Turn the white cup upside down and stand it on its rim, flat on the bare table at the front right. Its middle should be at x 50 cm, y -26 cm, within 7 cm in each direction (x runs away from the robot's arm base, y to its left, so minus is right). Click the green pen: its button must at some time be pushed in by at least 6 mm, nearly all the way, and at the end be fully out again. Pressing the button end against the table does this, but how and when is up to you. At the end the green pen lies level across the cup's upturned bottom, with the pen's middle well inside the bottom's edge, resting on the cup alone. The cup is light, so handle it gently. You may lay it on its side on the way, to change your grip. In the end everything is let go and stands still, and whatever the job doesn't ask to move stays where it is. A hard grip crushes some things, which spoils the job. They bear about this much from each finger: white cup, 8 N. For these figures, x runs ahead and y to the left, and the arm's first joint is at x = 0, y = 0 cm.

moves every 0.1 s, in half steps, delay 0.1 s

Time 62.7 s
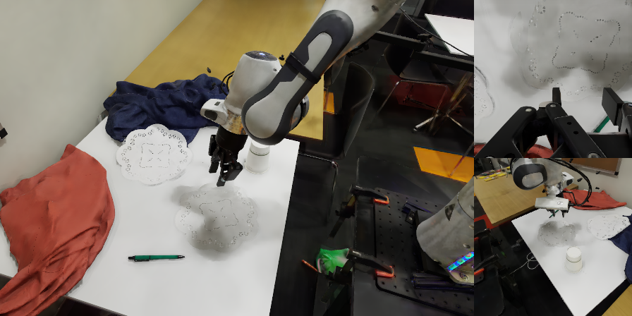C543 R496655389477597490544500410048e585509376

R427528423496514502500
R424532420496516502500
R418536415496520502500
R427534426496516502500
R426536420496516502500
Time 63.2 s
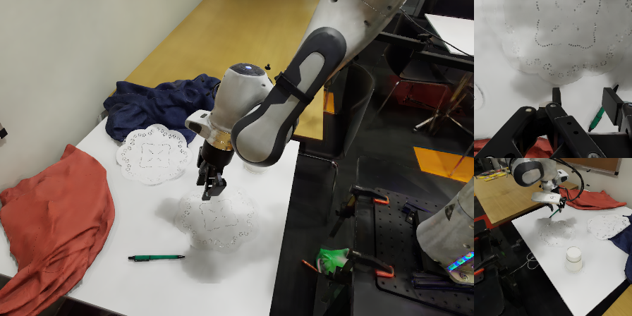C543 R488656377476597492533501406048e578510367

R424538418496516502500
R420540412497518500500
R429540423497514500500
R431542419497514500500
R435542423497514500500
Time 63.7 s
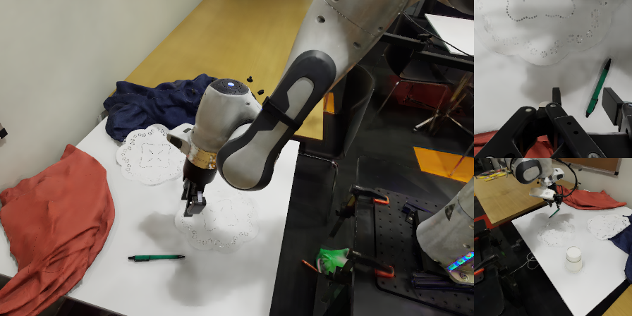C543 R479657365475597495523501403048e572513358

R437542427497514500500
R441542431497512500500
R452540440497508500500
R458540448496508499500
R464540454497506497500
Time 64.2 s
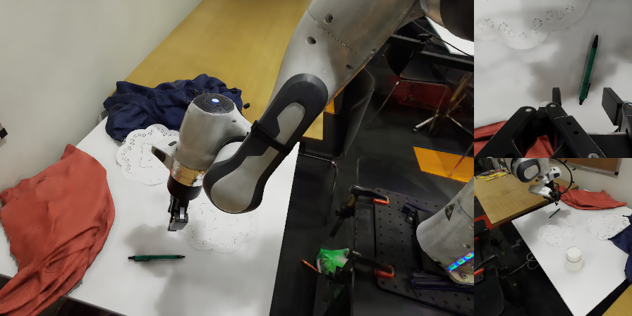C543 R471659357474596497515501401048e568517350

R467540456497506497500
R469538456
R471538455
R474538455496502496500
R475538456496502496500
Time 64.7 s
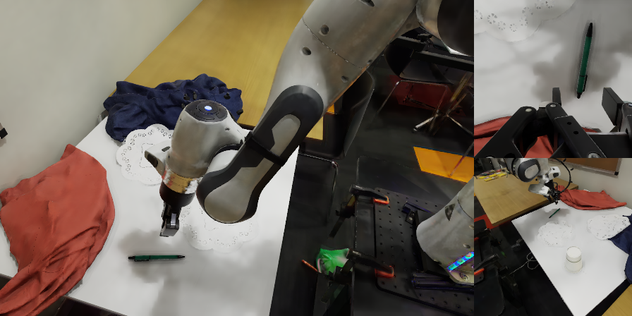C543 R468659353473596499511502401048e566519347

R480540460497502494500
R484538464497500494500
R487538467497500494500
R490536469497498494500
R491536471497498494500
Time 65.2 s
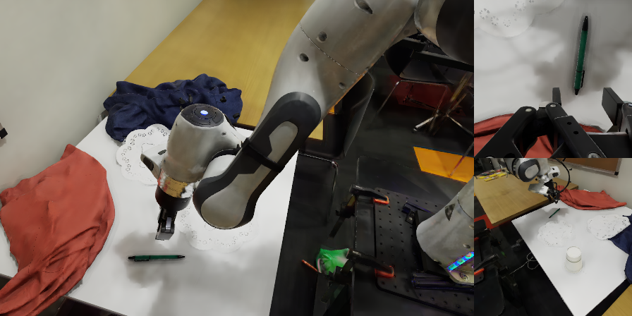C543 R466660352472596499509502400048e565520345

R491536471497498494500
R490532472497498494500
R492524479
R492512488
R496502496
